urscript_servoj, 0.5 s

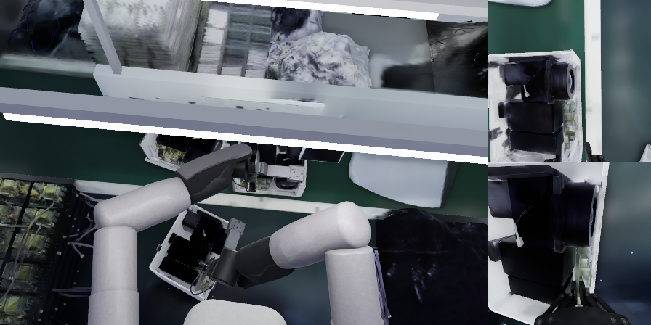R joints 111 -10 -135 -105 -144 -19 -19, 271 114 91, 10 28 -96, -31 -90 -29, 3. L joints -87 12 106 -66 -34 45 -42, 556 4 139, 27 -12 -95, -96 -1 -27, 37. Camera 44 12 1291, 44 2 -90, 9 -100 2
servoj([1.9291, -0.1709, -2.3572, -1.8375, -2.5066, -0.3320, -0.3348]) # right
rq_move(243) # right
servoj([-1.5246, 0.2120, 1.8551, -1.1518, -0.5879, 0.7902, -0.7373]) # left
rq_move(122) # left

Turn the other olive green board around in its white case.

servoj([1.8995, -0.1839, -2.3751, -1.8206, -2.5158, -0.3371, -0.3183]) # right
rq_move(255) # right
rq_move(121) # left
